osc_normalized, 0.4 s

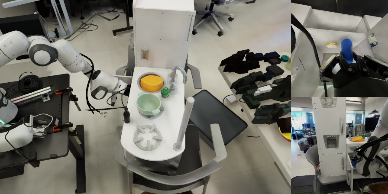R 795 79 72, 75 -7 -66, 10 99 1, 45. Camera 677 -799 1190, 10 61 -78, 99 -16 1

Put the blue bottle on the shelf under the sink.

[0.039, -0.003, -0.016, 0.000, -0.004, 0.000, 0.89]
